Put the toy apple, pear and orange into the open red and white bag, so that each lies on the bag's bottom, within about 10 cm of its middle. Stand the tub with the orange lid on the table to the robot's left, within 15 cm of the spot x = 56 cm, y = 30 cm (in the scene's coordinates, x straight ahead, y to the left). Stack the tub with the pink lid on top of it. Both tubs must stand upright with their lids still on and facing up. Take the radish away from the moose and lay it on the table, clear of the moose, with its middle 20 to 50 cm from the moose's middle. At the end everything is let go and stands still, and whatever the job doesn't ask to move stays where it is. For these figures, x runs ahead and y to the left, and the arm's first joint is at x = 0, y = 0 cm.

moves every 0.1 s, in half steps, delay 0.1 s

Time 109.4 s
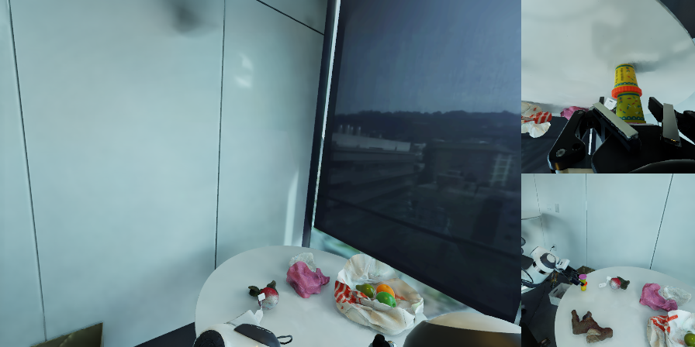C509 R503662398515567572402501520076e558559274

hold
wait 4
R504500499
hold
hold
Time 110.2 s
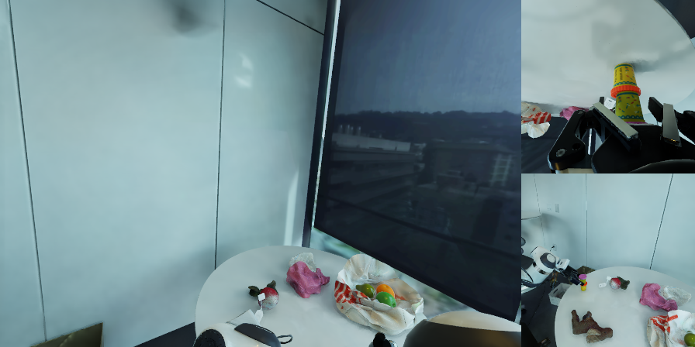C509 R503662398515568572402500520076e558558274

hold
R496470487500500500507
R495438475500500500507
R493406464500500500511
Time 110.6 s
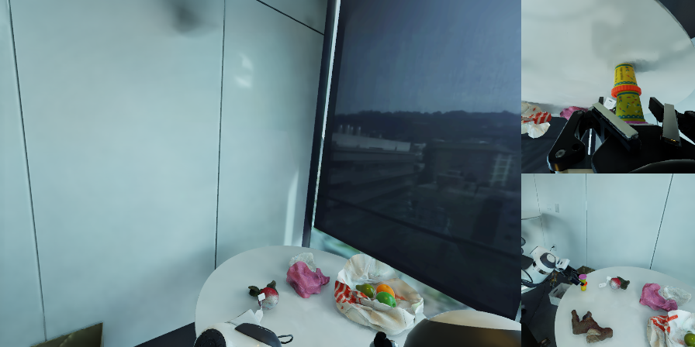C509 R503661397514568572402500519080e558557273

R495386454498502500505
R501372445
R504364440
R507400456
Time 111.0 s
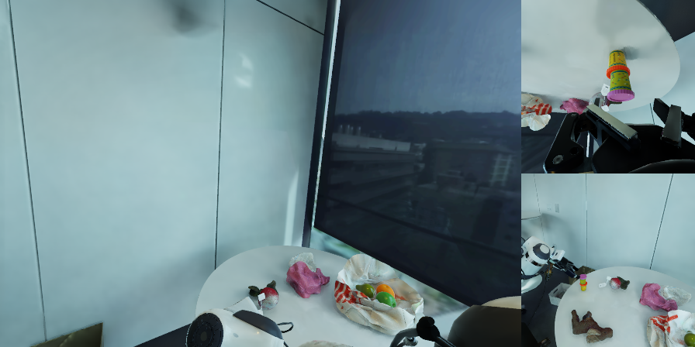C509 R500648392512568572402499518088e562550269

R509438473
R512472492501502494500
R513488507505502495500
R508490510505502495500
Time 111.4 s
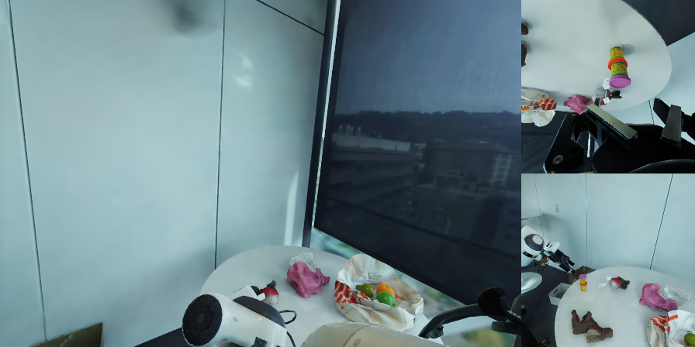C509 R500637386512570570402498519088e566541264

R503490507505502497500
R497490505
R493490503
R492494500
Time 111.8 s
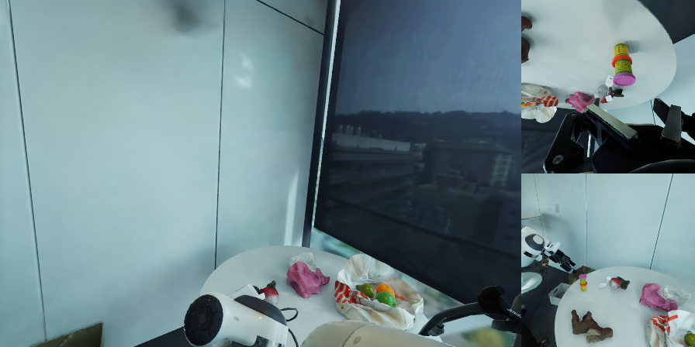C509 R502636387514569571402501519088e566541264

R492496498
R492498498
R496500499
hold
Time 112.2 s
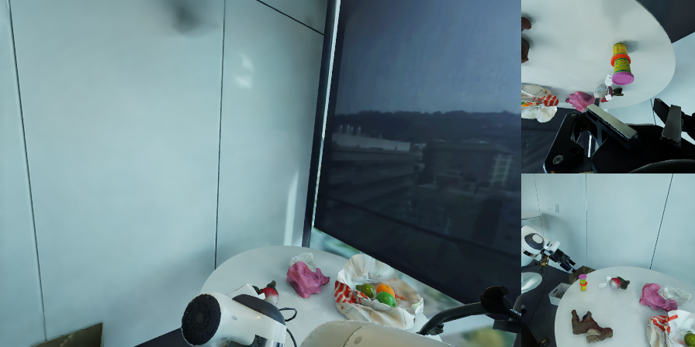C509 R501635387514569571402500519088e567541264

hold
R499502504
hold
hold
hold
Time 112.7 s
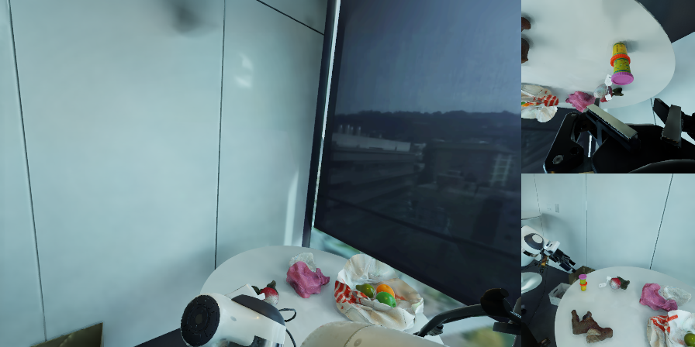C509 R501635387514568572402500520088e566541264

hold
hold
hold
hold
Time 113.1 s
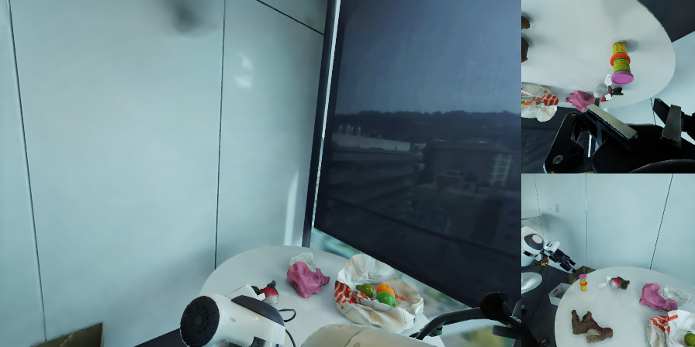C509 R501635387515568572402500519088e566541264

hold
hold
hold
hold
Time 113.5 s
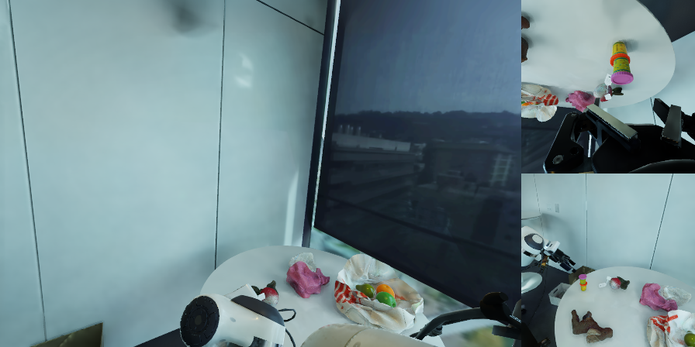C509 R501635387515568572402500519088e566541264

hold
hold
hold
hold
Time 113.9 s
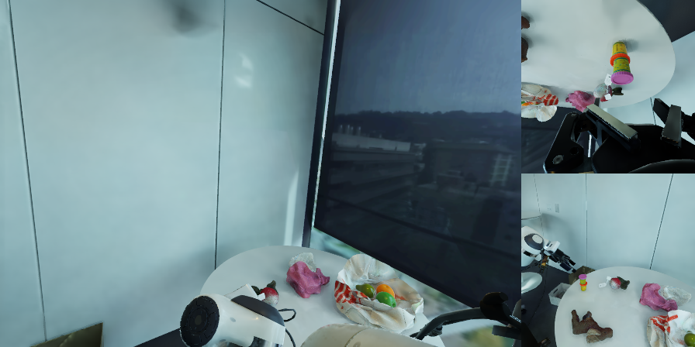C509 R501635387515568572402500519088e566541264

hold
hold
hold
hold
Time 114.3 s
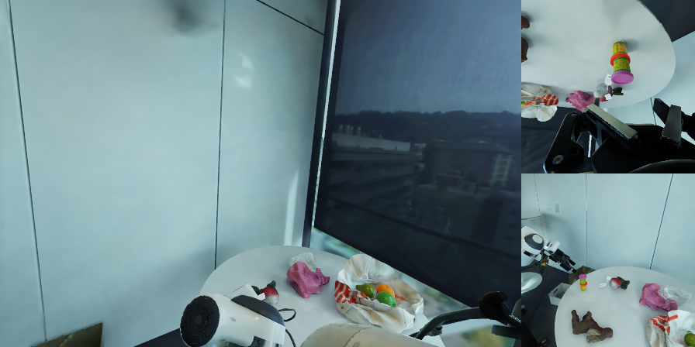C509 R501635387515568572402500519088e566541264

done
